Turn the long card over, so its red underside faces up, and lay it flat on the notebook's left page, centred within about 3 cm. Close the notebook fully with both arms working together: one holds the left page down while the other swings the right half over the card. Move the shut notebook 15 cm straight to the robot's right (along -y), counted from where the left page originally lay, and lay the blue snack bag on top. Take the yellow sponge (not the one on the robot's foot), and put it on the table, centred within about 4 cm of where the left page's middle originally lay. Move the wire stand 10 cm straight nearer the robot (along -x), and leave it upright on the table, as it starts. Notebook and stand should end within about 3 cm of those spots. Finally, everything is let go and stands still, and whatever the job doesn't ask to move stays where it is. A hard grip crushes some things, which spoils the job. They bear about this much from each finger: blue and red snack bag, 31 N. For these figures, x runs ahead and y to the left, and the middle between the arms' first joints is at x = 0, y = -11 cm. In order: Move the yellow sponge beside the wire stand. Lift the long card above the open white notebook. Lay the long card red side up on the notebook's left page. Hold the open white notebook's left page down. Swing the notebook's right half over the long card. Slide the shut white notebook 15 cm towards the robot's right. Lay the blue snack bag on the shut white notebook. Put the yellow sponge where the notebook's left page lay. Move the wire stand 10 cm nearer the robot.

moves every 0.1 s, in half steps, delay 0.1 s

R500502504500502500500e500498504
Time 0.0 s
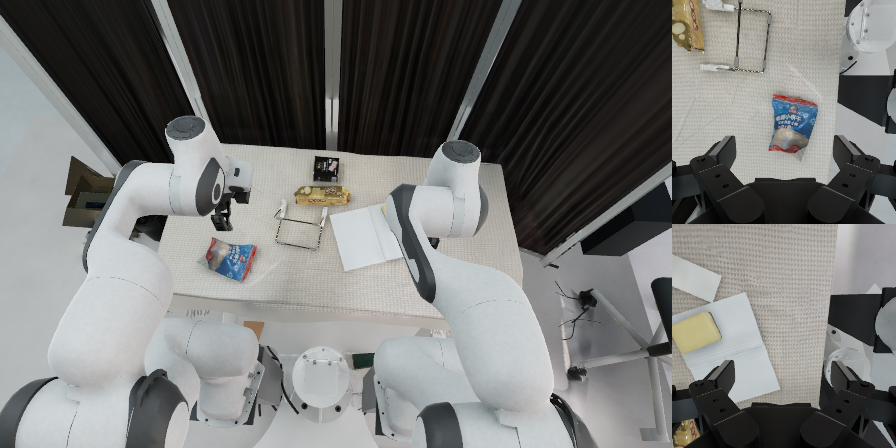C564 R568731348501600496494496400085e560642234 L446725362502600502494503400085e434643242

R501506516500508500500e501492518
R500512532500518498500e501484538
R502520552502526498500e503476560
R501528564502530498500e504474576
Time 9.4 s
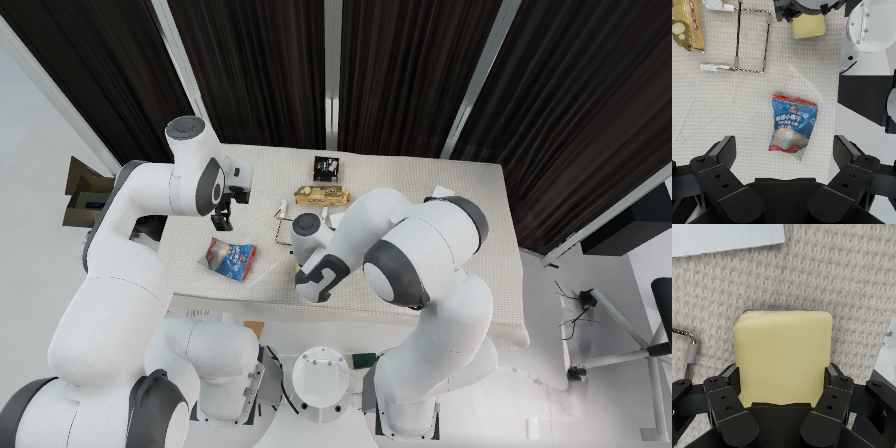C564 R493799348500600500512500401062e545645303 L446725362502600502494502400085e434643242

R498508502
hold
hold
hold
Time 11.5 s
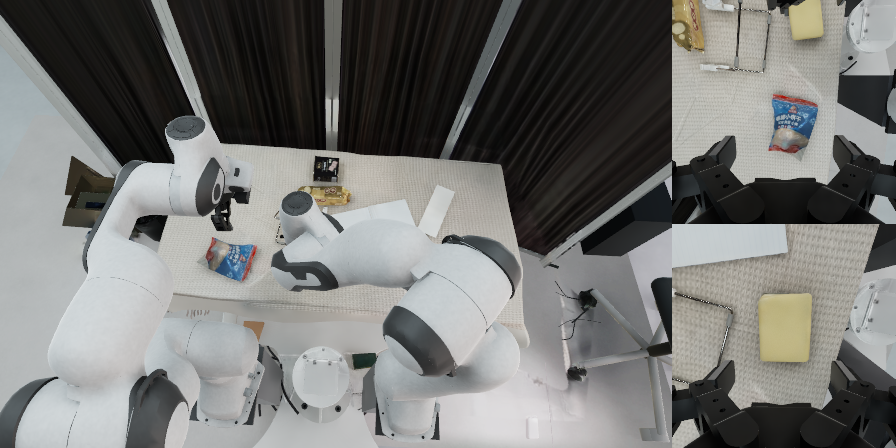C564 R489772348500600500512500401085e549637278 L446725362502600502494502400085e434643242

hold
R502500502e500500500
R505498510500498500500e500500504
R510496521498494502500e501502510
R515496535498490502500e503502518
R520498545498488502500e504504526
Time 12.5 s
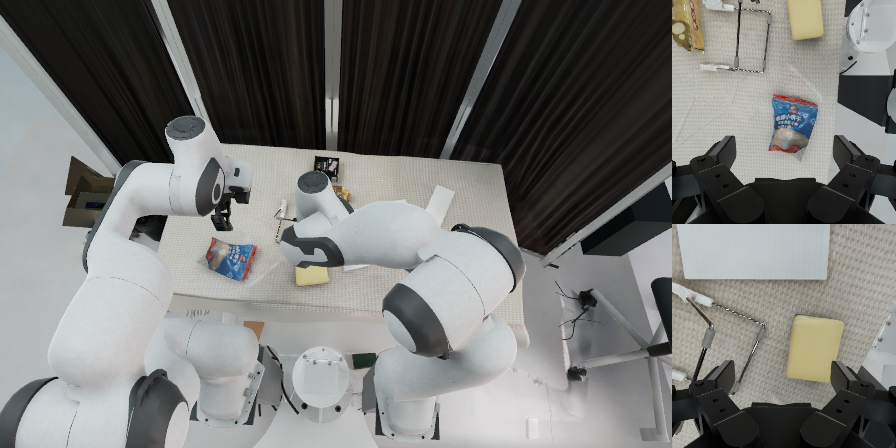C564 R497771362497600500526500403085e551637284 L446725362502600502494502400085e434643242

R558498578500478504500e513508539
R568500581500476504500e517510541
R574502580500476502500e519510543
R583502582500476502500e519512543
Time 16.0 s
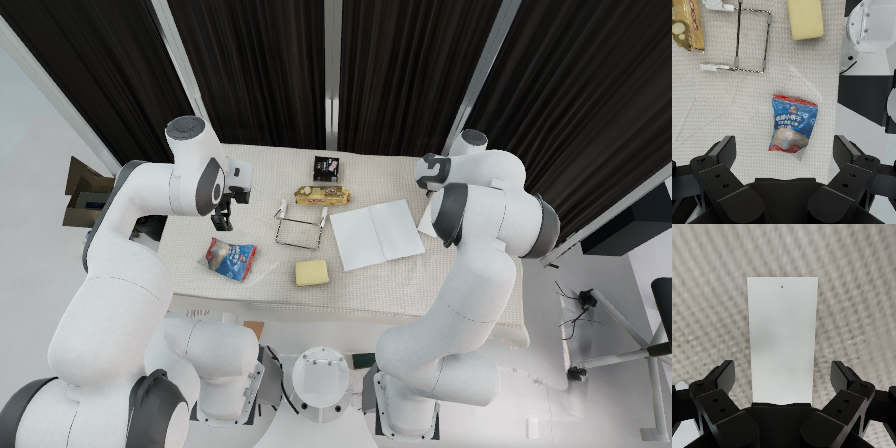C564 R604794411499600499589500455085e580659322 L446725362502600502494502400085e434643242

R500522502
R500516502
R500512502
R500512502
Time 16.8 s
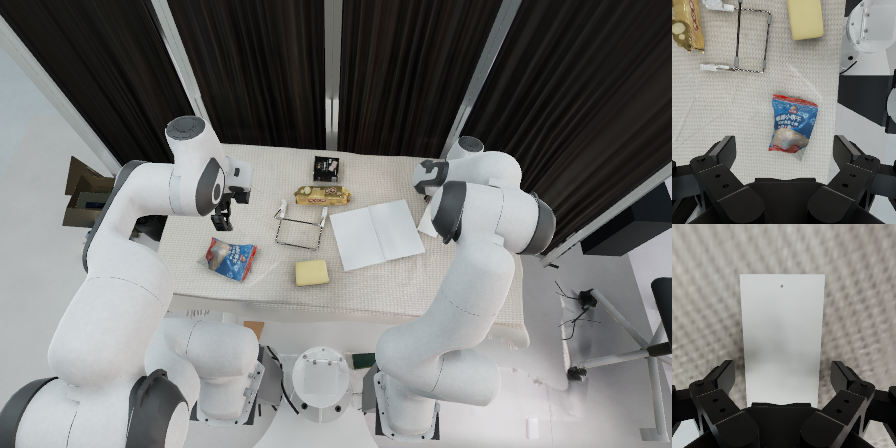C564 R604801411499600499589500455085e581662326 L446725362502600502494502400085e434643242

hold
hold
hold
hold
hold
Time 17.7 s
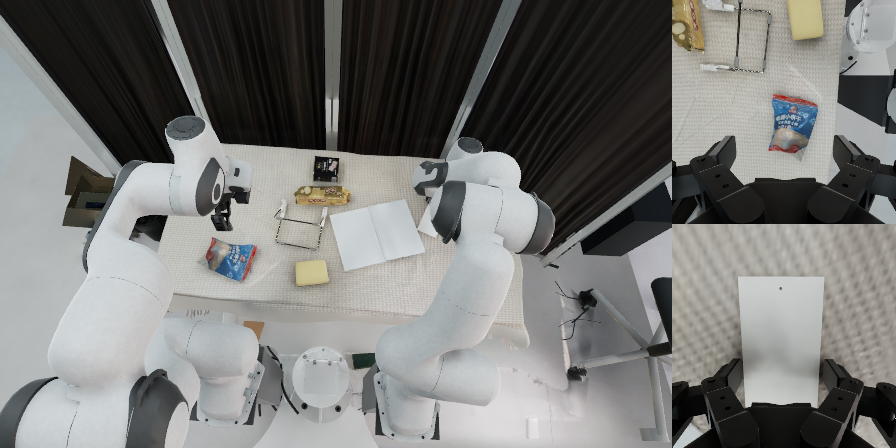C564 R604801411500600500589500455068e581662326 L446725362502600502494502400085e434643242

R494506500500500500491
R496506500500500500491
R496506500500500500491
R496506500
R496506500
R496506500
R496506500
R496506500
R496506500
R496506500
R496506500
R496506500
R496506500
R496506500
R496506500
R496506500
R496506500
R496506500
R496506500
R496506500
R496478500 L520506502489492491500
R496450500 L540514503481482483500
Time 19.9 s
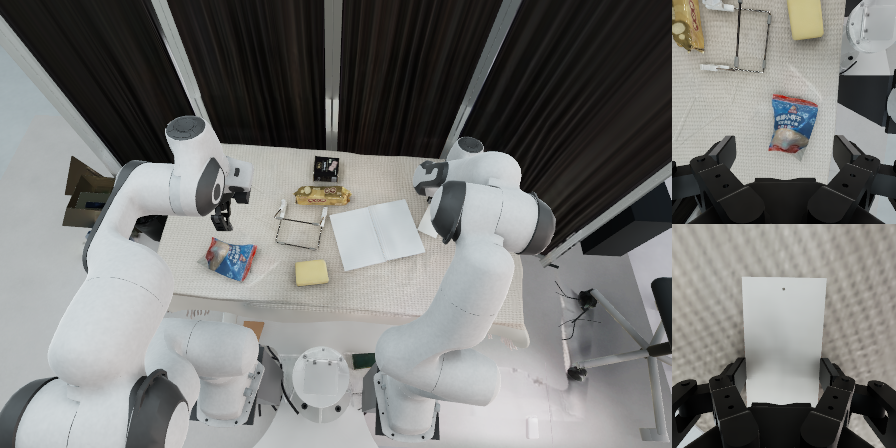C564 R604801411500600500589500455064e581661325 L446725362503600501495502400085e434643243

R490424497500498506490 L551518508474478478500
R487420491501498510490 L549514510476480480500
R471442484506496520490 L547510506476480478500
R458456481508494525490 L549512506476480480500
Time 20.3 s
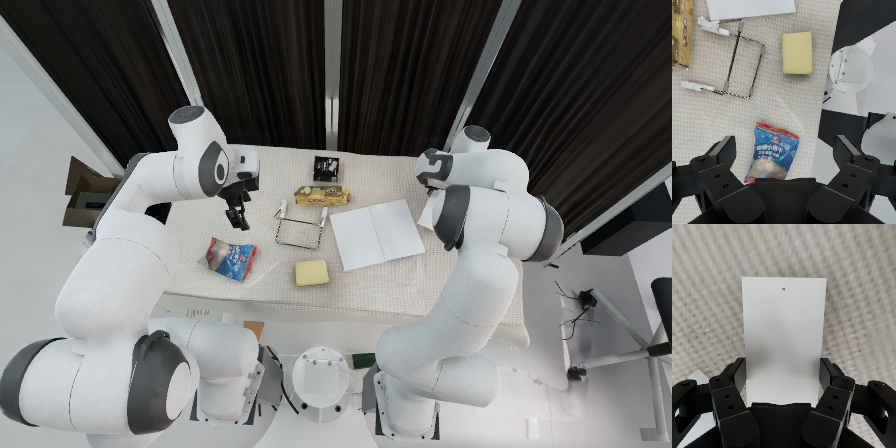C564 R600787411493600501590506456064e580655318 L457729363521597485511482402085e434638256

R448462476508494531490 L549514506476480480500
R448462474509494533490 L549514508476478480500
R444464476511492535490 L549512508476478478500
R442466474511492535490 L549514506476480478500
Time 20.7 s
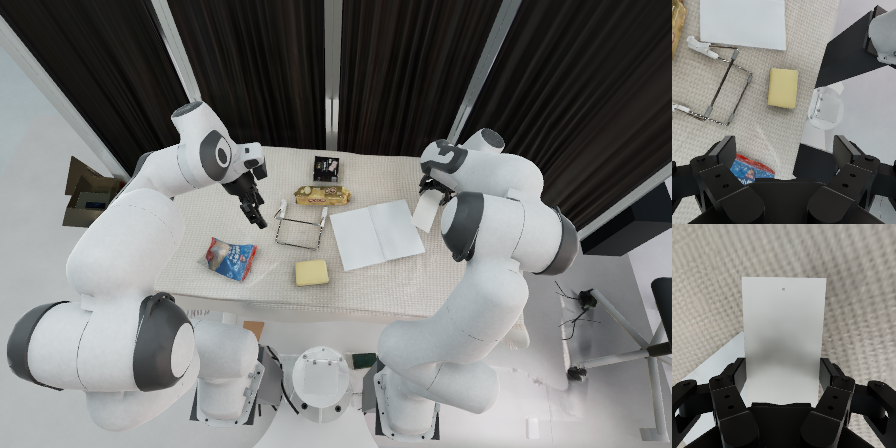C564 R590781406473596505588527461064e582650311 L465732364536590475521466408085e435636266

R444466476511494535490 L549514506476480480500
R444466476511494535490 L547512508476480480500
R444466476511492535490 L547512508476480480500
R444464476511492535490 L549514508476478478500
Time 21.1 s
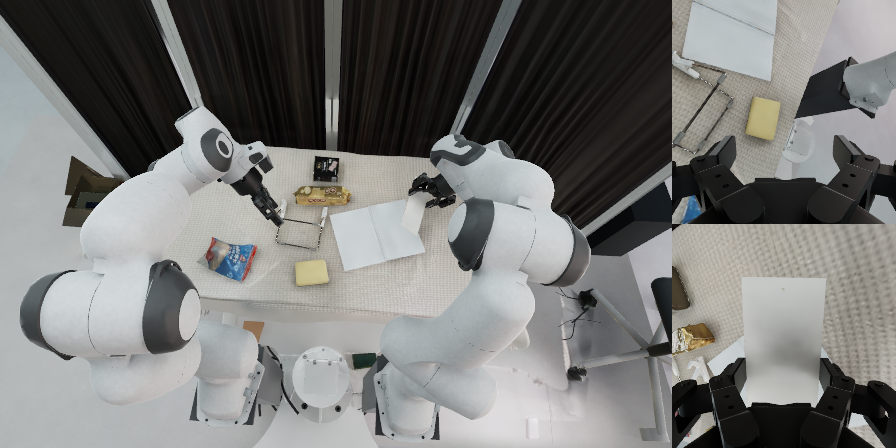C564 R577775402449585510580551468064e583647306 L475735365553578467528447420085e435635277

R444464478511494533490 L549514508476478478500
R446466476513494533490 L549512508476480480500
R444466474511494533490 L547514508476480480500
R446464476511494535490 L549512510476480480500
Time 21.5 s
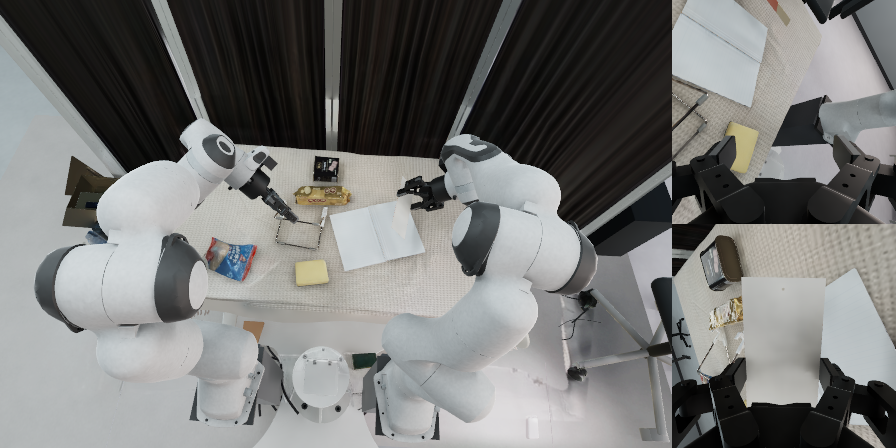C564 R563768396427567512563574477064e584646303 L486739366571561464530428438085e437636288

R446464478511492533490 L547514508476478478500
R446466478513494533490 L547514508476478478500
R446470478511494533490 L549514508478478480500
R446468476511494535490 L549514508478480480500
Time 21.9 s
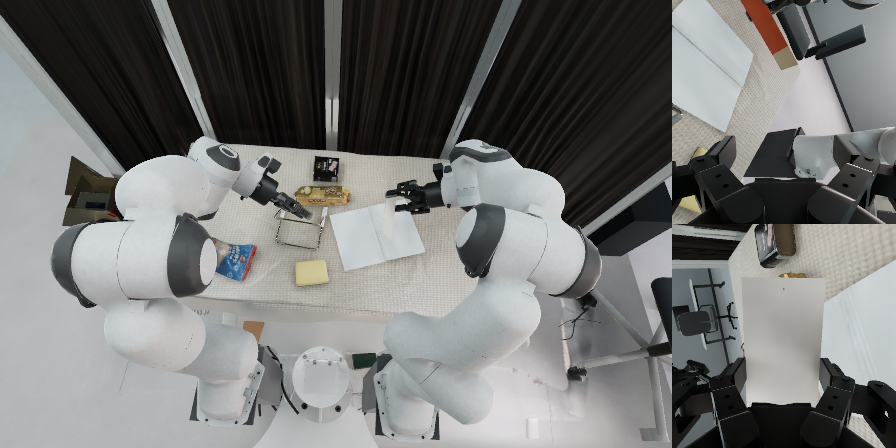C564 R552761392413549512547587484064e585646302 L495741368583545467527415454085e438637296

R448468478511492535490 L549514508476480480500
R446468480511494533490 L547516508476478478500
R446468478511494533490 L547514508478478480500
R448468480510494531490 L547512506478480480500
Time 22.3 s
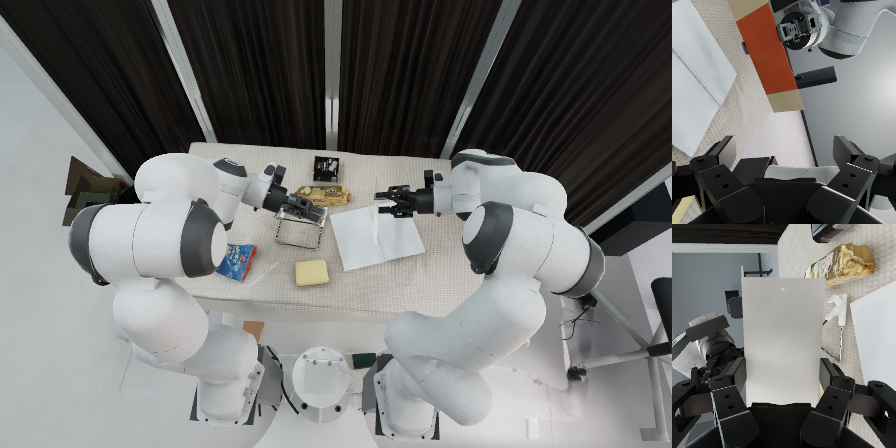C564 R540755387403524509524597492064e589648304 L504744369593526474519406473085e440639304

R473480488508498519490 L529508506487488489500
R479484492505498516490 L523508506489490491500
R475480490505498518490 L523504508489488489500
R469482488506496520490 L528508504487488487500
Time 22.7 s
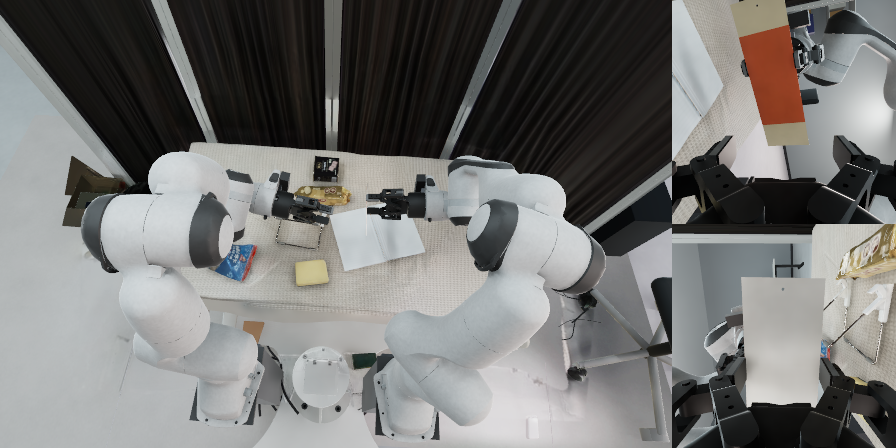C564 R532750383400506506506600498064e591651306 L511746370598513482511401487085e442642310

R479490494505498514490 L520512502491490491500
R494490496505500508490 L516504505493492492500
R502494502 L516502503491492493500
R504496502 L518506503491494493500
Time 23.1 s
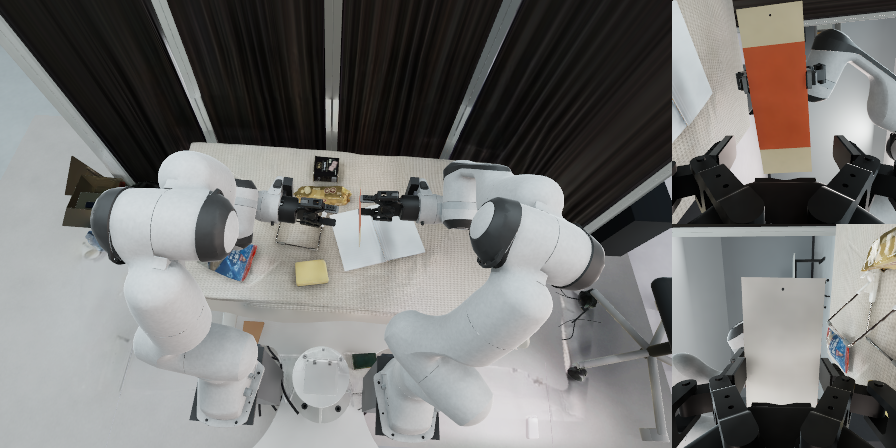C564 R529749382400500506499600500064e593652308 L515747371599507487506400493085e443643313

L516506503494494494500
L514504505494492494500
L514504503493492492500
L512504501496496494500
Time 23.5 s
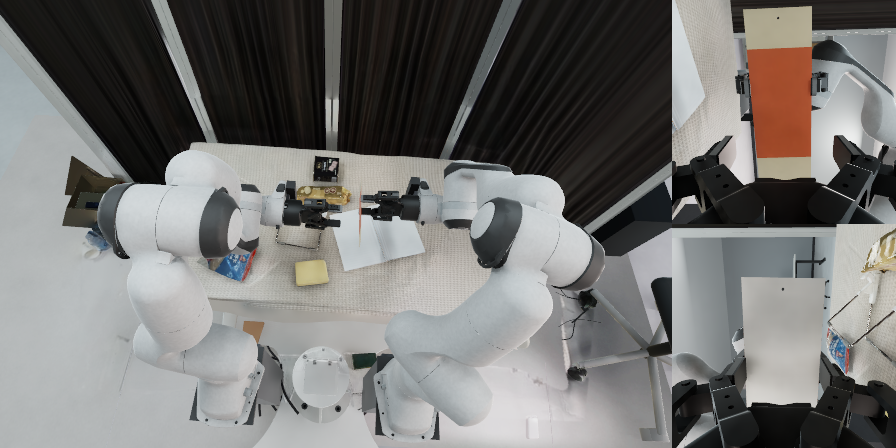C564 R529749382400499506499600500064e593652307 L518748371600502492502400499085e444644315

L504504502
hold
hold
hold
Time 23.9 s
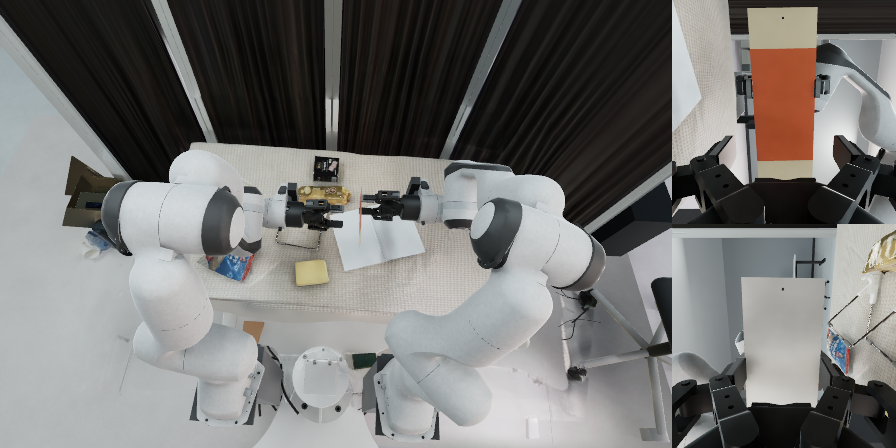C564 R529748382400499506499600500064e593652307 L519749371600501493501400500085e445645316

hold
L518500499
L534500497
L542502497
L524502500498498500500
L514502501
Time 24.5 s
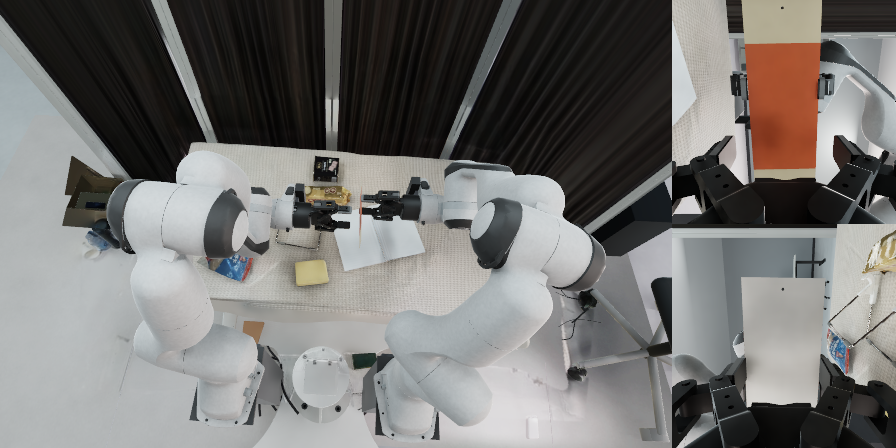C564 R529748382400499506500600500064e593652307 L525749371600500493500400501085e447645316

L514500499
L520500496
L518502499
L516502501
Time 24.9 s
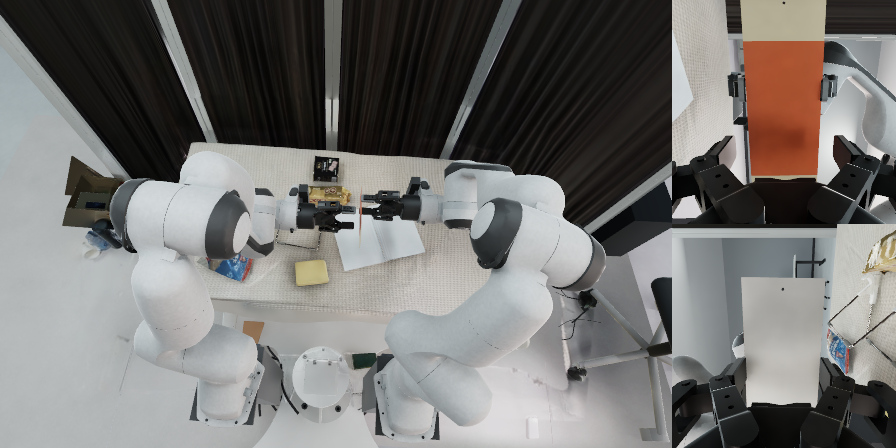C564 R529748382400499506500600500064e593652307 L527749370600500494500400501085e448645316

L516502501
L518502499
L510502499
L504502502
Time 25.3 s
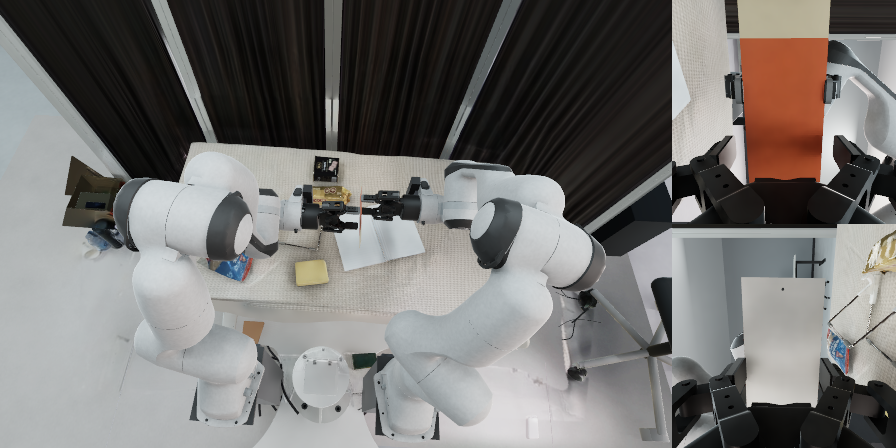C564 R529748382400499506500600500064e593652307 L530749370600500494500400501085e449645316

hold
hold
L502500500500500500460
L502500500500500500460
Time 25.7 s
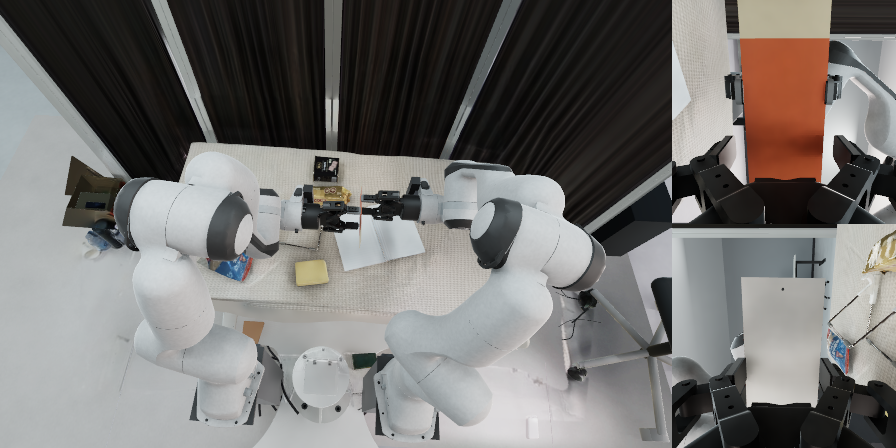C564 R529748382400499506500600500064e593652307 L530749370600500494500400501083e449645316

L500500500500500500460
L500500500500500500460
L502500500500500500460
L502500500500500500460
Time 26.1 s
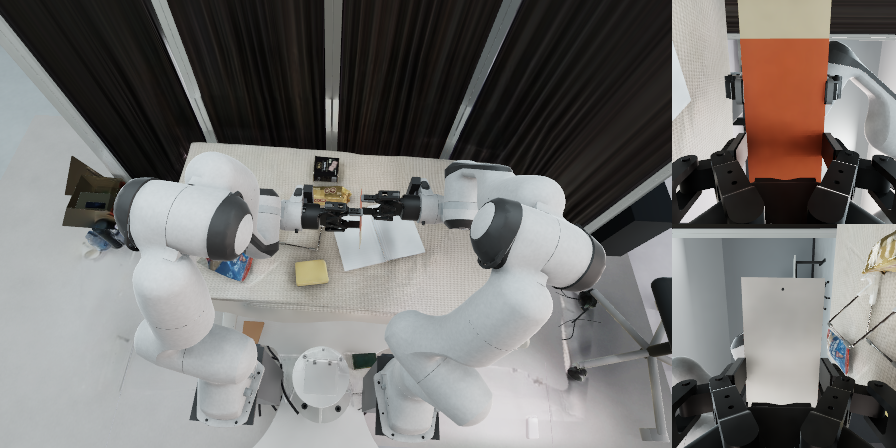C564 R530748382400499506499600500064e593652307 L530749370600500494500400501064e449645316

L502500500500500500460
L502500500500500500460
hold
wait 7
R502500500500500500521
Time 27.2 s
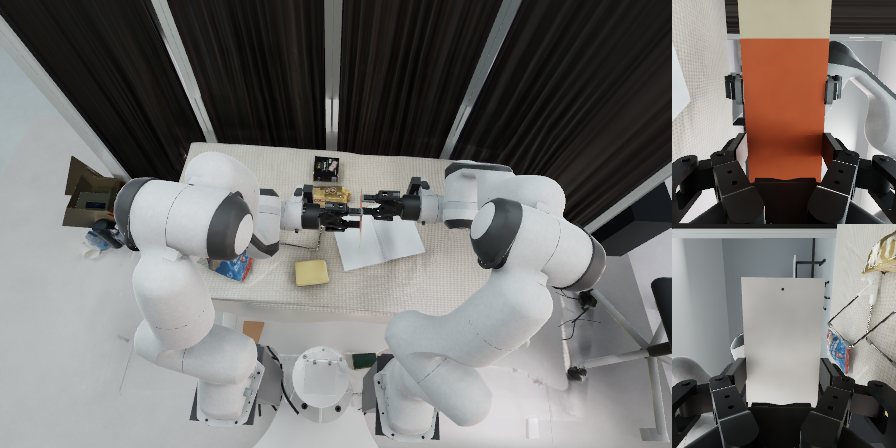C564 R530748382400499506500600500064e593652307 L530749370600500494500400501064e449645316

R504500500500500500521
R504500500500500500521
R508502501500500498512 L494502502
R536502499 L492500501
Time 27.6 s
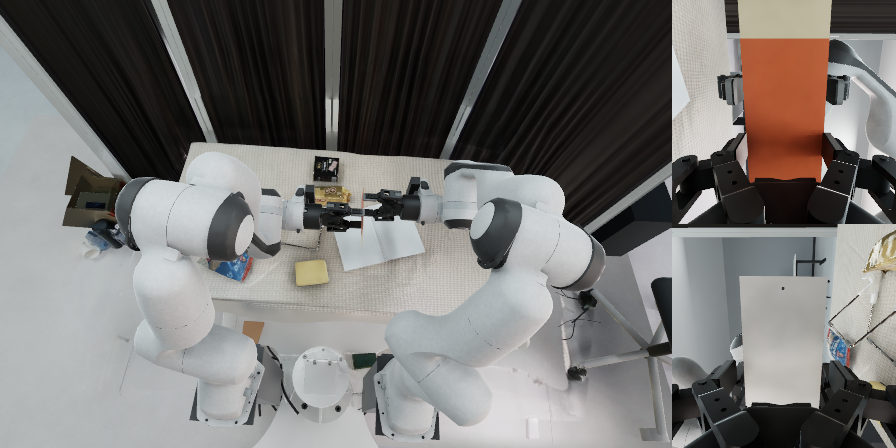C564 R529748382400499506499600500083e593652307 L531749370600500494500400501064e449645316

R564502497 L496500498
R584504497500500498500 L500512500499498516490
R580508498500498494500 L500528502497496532490
R566522503501496482500 L504530502497494540490
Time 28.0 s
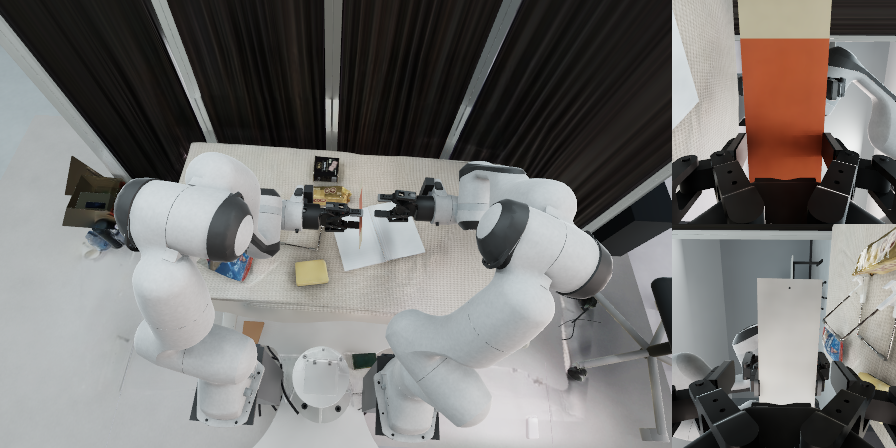C564 R541749381400502506502600500085e595652305 L530752371600508495508400502064e449645314

R563530507502494472500 L508528499497494538490
R557536508503494464500 L504536502497494538490
R549538508503492462500 L504534502497494536490
R543540507503494460500 L504532504495494537490
